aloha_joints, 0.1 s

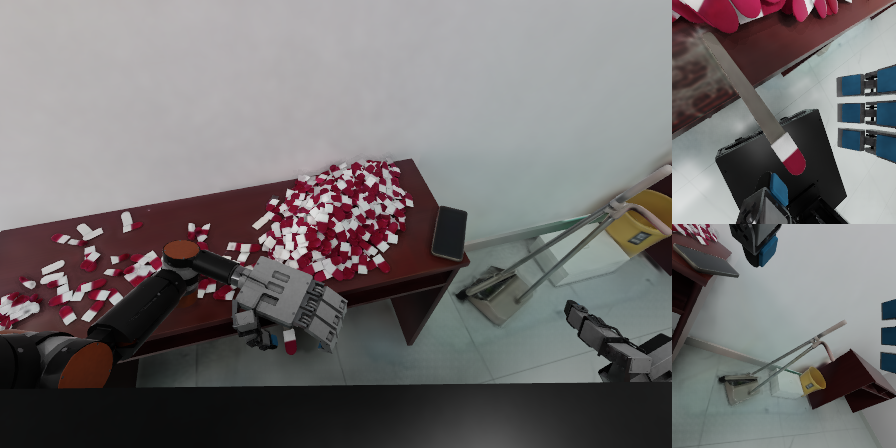R joints 86 -84 30 69 -96 -130 -29, 348 -490 154, 79 0 -61, 1 100 1, 141, tips -102 -34 150, -164 -200 127, -135 -219 125, -105 -237 123. L joints -111 -96 -84 41 -76 -98 -60, 348 91 24, 0 -1 -100, 16 -99 1, 79, tips -102 54 142, -120 149 144, -92 164 142, -62 177 139. Torso joints 525. Base. Camera 132 0 712, 60 0 -80, -1 -100 0
[-1.945, -1.681, -1.458, 0.719, -1.328, -1.702, -1.048, 0.55, -0.102, 0.054, 0.142, -0.120, 0.149, 0.144, -0.092, 0.164, 0.142, -0.062, 0.177, 0.139, 1.500, -1.470, 0.530, 1.205, -1.680, -2.260, -0.511, 1.00, -0.102, -0.034, 0.150, -0.164, -0.200, 0.127, -0.135, -0.219, 0.125, -0.105, -0.237, 0.123, 0.525, 0.000, 0.000, 0.000]

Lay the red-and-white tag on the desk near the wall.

[-1.966, -1.682, -1.469, 0.634, -1.314, -1.691, -0.981, 0.46, -0.101, 0.057, 0.140, -0.112, 0.135, 0.142, -0.084, 0.151, 0.140, -0.055, 0.163, 0.136, 1.500, -1.470, 0.530, 1.205, -1.681, -2.260, -0.511, 1.00, -0.102, -0.034, 0.150, -0.164, -0.200, 0.127, -0.135, -0.219, 0.125, -0.105, -0.237, 0.123, 0.525, 0.000, 0.000, 0.000]
